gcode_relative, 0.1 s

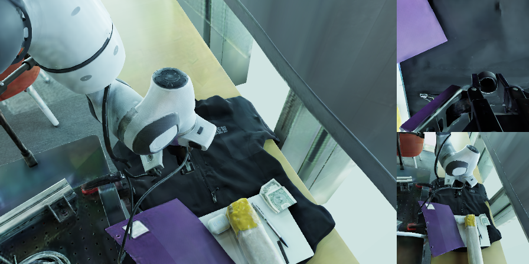R 517 133 79, 2 -1 -100, 0 100 -1, 26. Camera 388 -301 862, 22 55 -81, 93 -37 0

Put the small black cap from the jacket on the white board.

G91 G1 X8.1 Y-8.6 Z2.2 A0.0 B0.0 C0.0 S0.0
